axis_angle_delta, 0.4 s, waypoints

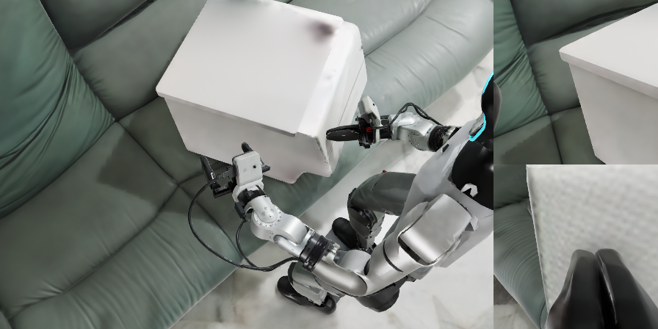R 286 -64 713, 73 68 -10, 62 -72 -31, 0. L 392 180 868, 91 -37 -17, -40 -89 -20, 77. Camera 47 502 1900, 26 -30 -92, -77 -64 -1

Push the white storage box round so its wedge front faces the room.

right position: 2.1 3.3 1.2; rotation: -0.44 -0.88 0.18 3.4
left position: 0.0 0.0 0.0; gripper: 7.8
